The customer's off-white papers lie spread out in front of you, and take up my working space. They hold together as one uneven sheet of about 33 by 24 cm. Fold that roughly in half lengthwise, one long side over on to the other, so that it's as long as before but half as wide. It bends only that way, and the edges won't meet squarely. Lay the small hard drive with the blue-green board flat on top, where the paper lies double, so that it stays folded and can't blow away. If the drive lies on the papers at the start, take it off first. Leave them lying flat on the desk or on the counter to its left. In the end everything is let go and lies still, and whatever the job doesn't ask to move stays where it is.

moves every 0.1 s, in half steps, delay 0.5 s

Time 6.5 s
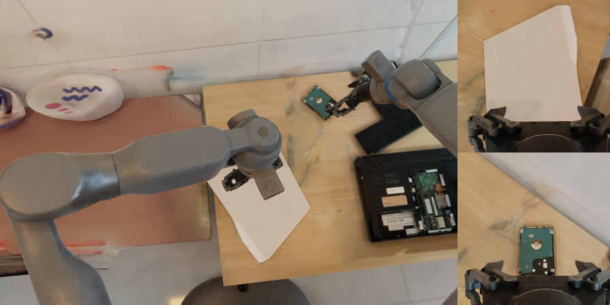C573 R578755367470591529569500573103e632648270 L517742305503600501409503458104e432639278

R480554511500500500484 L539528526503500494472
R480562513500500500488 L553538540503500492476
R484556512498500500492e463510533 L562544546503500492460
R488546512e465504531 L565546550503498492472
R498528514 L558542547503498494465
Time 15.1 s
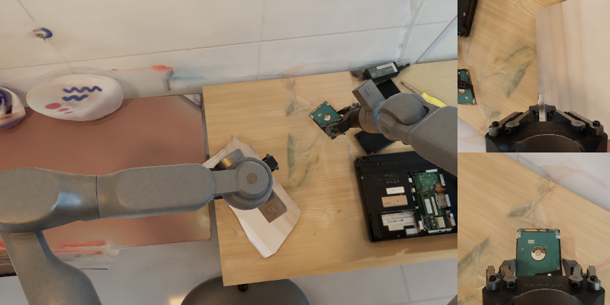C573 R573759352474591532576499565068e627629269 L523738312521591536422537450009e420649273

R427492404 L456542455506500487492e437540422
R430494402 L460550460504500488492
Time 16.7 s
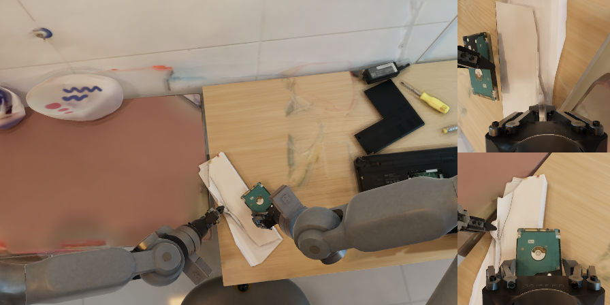C573 R523757291473590533576499565068e613633281 L498766292540577550435563456009e388666240

R505504497
R505504497
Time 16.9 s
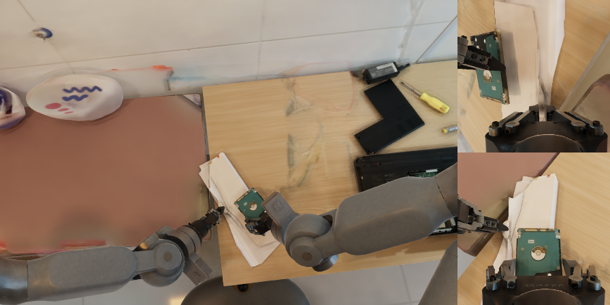C573 R519758288473591533576499565068e609635284 L498767292541577550435563457009e389664242

R505504497
R505502497
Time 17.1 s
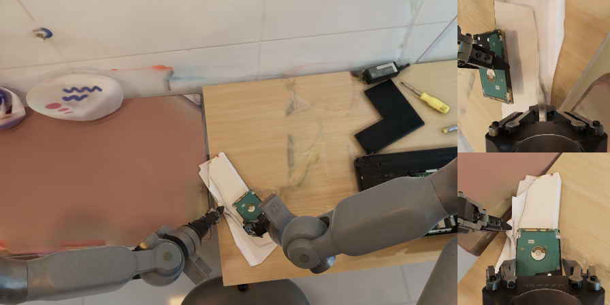C573 R518758288473591532576500565068e608636285 L498767292540577550435563457009e389664242

hold
hold
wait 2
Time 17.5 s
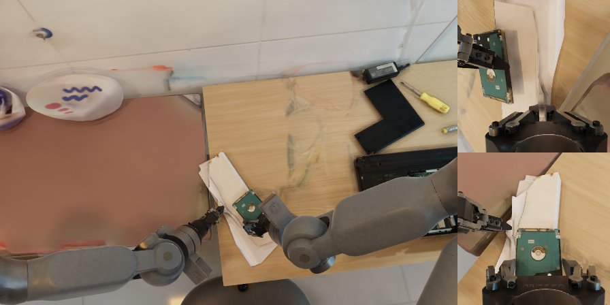C573 R519758288473591532576500565068e608636285 L498767292540577550435563457009e389664242

R498510500
R496518499
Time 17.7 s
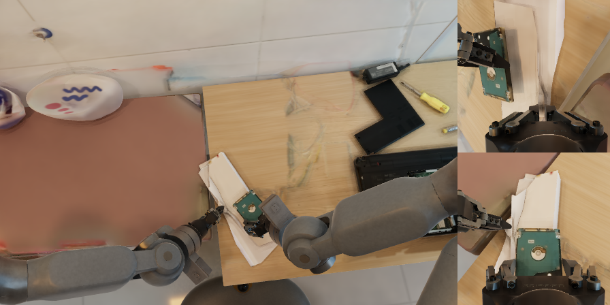C573 R519759287473591532576500565068e608636285 L498767292540577550435563457009e389664242

R498528500
R500530500
R500532500 Le504490511
R500530500 Le506488511
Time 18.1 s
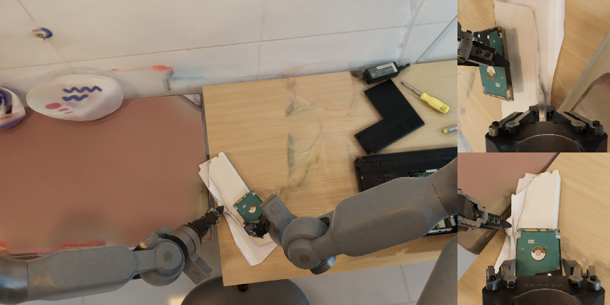C573 R519759287473591532576500565068e608636285 L498767292540577550435563457009e389664242

R502528502 L498498498502500500518
R502524502 L495500495500500500518
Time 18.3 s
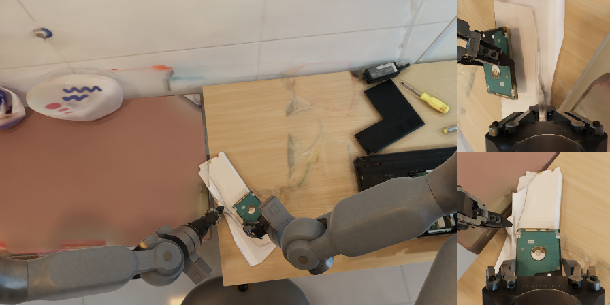C573 R519760287473591532576500565068e607637286 L498767292540577550435563457009e389664242

R500518500 L486502486498500500515
R500512500 L478500483500500500505
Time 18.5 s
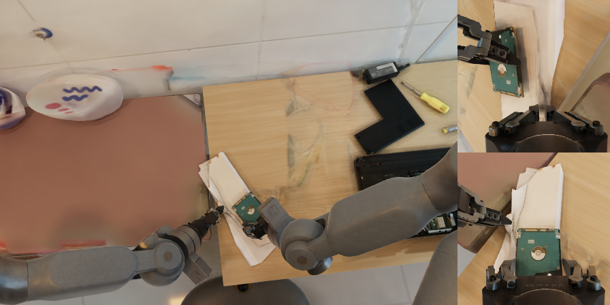C573 R518764287473591532576500565068e605640287 L497767292540577550435562456009e390664242

R498506500 L473496476
R498506502 L470490471
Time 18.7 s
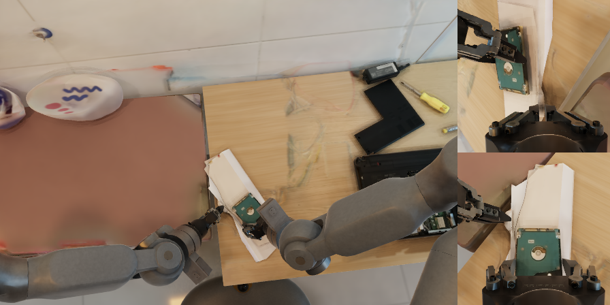C573 R518766287473591532576499565068e605641288 L497767292540577550435562457009e390663243

R498504502500498502517 L473488476
R500502502500500502517 L483486481
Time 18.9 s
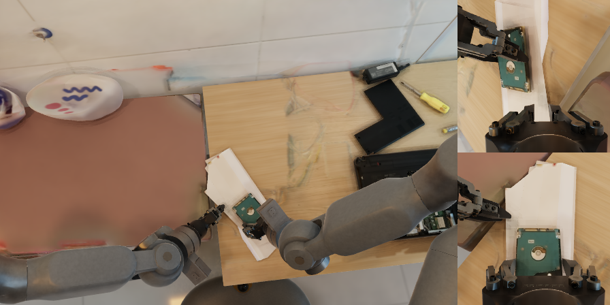C573 R519768287473591532576499565068e604643289 L497767292540577550435562457021e390663243

R502502500500500500514 L490488488
R500500500500500500505 L495492491
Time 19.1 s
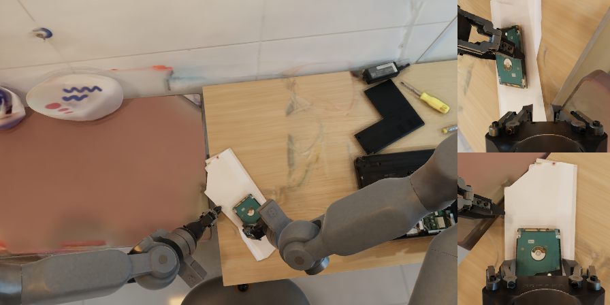C573 R519770287473591532576499565068e604644289 L494767290540577551435562457025e387662239

L499496494
L501498496
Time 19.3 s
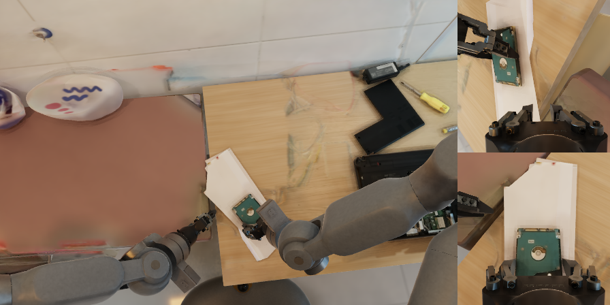C573 R519770287473591532576499565068e603644289 L491766288539577551435562457026e385660235

hold
hold
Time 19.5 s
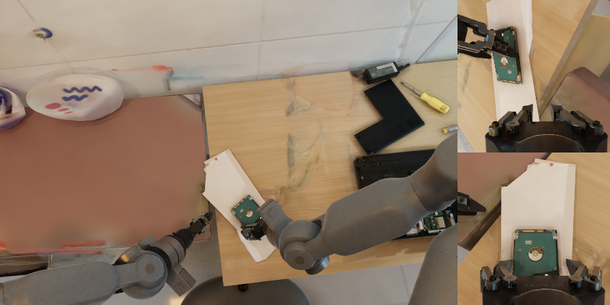C573 R518770287473591532576500565079e604644289 L488765286540577551435562457026e384659231

hold
hold
